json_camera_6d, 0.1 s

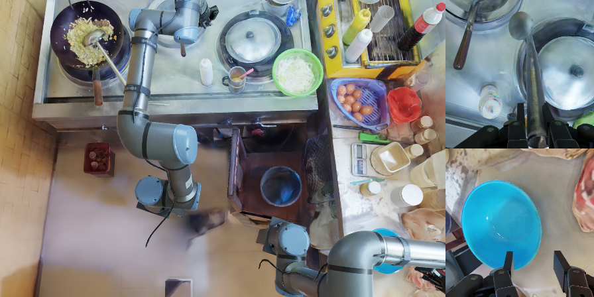R 750 467 1235, -25 -1 97, 66 73 18, 44. L -67 -502 1325, 15 -1 99, 90 -41 -14, 18. Camera 2303, 0 -26 -97
{"right": {"position": [0.750, 0.467, 1.235], "rotation": [0.708, -0.682, 0.183, 0.659, 0.731, 0.178], "gripper": 0.044}, "left": {"position": [-0.067, -0.502, 1.325], "rotation": [-0.412, -0.910, 0.051, 0.899, -0.415, -0.138], "gripper": 0.018}}

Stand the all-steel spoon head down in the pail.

{"right": {"position": [0.750, 0.467, 1.235], "rotation": [0.707, -0.683, 0.183, 0.659, 0.731, 0.177], "gripper": 0.044}, "left": {"position": [-0.042, -0.479, 1.264], "rotation": [-0.438, -0.893, 0.104, 0.876, -0.450, -0.172], "gripper": 0.000}}
